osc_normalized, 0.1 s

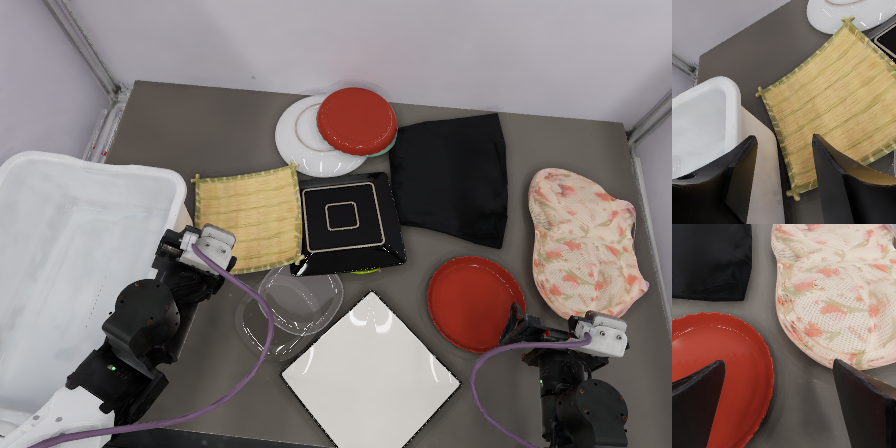R 313 -319 80, 97 -13 -20, -14 -99 -2, 89. L 354 232 160, 97 -5 -23, -15 -89 -43, 47. Camera 124 4 770, 41 4 -91, 10 -99 1

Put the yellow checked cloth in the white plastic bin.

[0.000, 0.000, 0.000, 0.000, 0.000, 0.000, -1.00, -0.022, -0.033, -0.055, 0.096, 0.047, -0.048, 0.10]
